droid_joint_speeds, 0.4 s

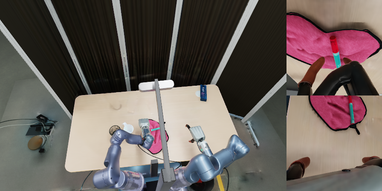R joints 22 -75 -17 -108 -75 96 -32, 311 -285 183, 28 43 -86, 93 9 35, 95, tips -9 77 137, -12 158 142, -21 86 87, -36 86 75, -51 88 65. L joints -87 -116 -28 -69 -17 73 64, 429 9 74, -7 -46 -89, 100 2 -9, 34, tips 26 90 117, 47 121 137, 39 78 83, 51 81 67, 66 79 55. Camera -162 50 1397, 57 -2 -82, -7 -100 -3

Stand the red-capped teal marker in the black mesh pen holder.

[0.00, 0.00, 0.00, 0.00, 0.00, 0.00, 0.00, 0.00, 0.000, 0.000, 0.000, 0.000, 0.000, 0.000, 0.000, 0.000, 0.000, 0.000, 0.000, 0.000, 0.000, 0.000, 0.000, -0.10, -0.07, 0.12, 0.16, -0.08, -0.08, -0.14, 0.68, 0.000, 0.000, 0.000, 0.000, 0.000, 0.000, 0.000, 0.000, 0.000, 0.000, 0.000, 0.000, 0.000, 0.000, 0.000]
